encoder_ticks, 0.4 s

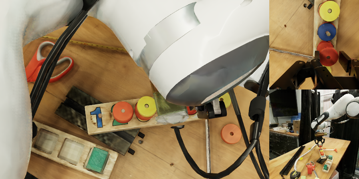R joints 7 31 -20 -92 9 114 25, 645 -110 78, -13 -1 -99, 64 76 -9, 35. Camera 461 -134 677, 20 17 -96, 64 -76 0
2128,2402,1825,1006,2155,3345,2334,35

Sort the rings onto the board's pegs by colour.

2129,2402,1826,1003,2155,3353,2335,23
